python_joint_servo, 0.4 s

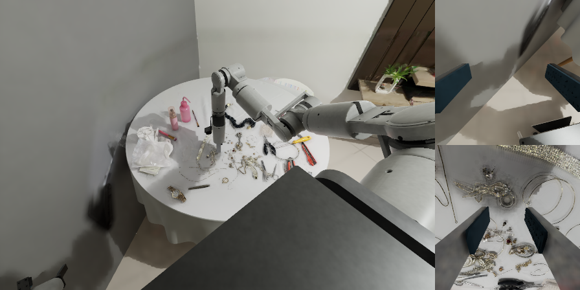R joints -43 69 78 -58 23 103 -54, 528 -430 46, -1 0 -100, 79 -61 -1, 44. L joints -80 -92 115 -98 19 45 -18, 502 304 -61, 70 -15 -69, -20 -98 1, 94. Torso joints 238. Base. Head -38 47. Camera 47 -38 719, 53 -43 -73, -63 -78 0
right.servo_j([-0.750, 1.207, 1.362, -1.004, 0.410, 1.806, -0.944])
right.gripper.move(0.044)
left.servo_j([-1.397, -1.614, 2.006, -1.708, 0.329, 0.786, -0.317])
left.gripper.move(0.094)
torso.move(0.238)
base.move(0.000, 0.000, 0.000)
head.move(-0.670, 0.820)

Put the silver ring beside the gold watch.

right.servo_j([-0.756, 1.211, 1.362, -0.992, 0.409, 1.781, -0.946])
right.gripper.move(0.043)
base.move(0.000, 0.000, -0.001)
